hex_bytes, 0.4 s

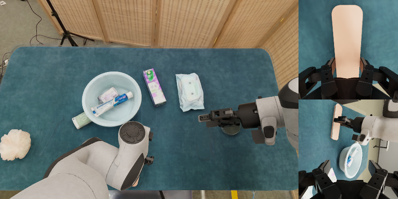R 193 610 161, -84 54 0, -54 -84 0, 76. L -42 825 51, -1 99 -16, 97 -3 -25, 48. Camera 862, 1 93 36, 100 -1 0

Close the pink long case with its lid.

8008008008008008001C87FA8067E280D80D7FDD4A
